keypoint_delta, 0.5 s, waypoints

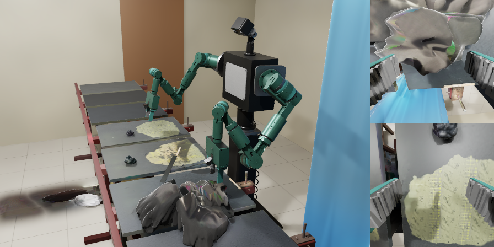R -245 744 2162, -22 97 -11, -36 2 93, 80. L 138 736 1341, 0 100 1, -31 -1 95, 80. Camera 863, 0 34 94, 100 0 0

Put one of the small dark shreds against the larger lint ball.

R480520450 L500500498
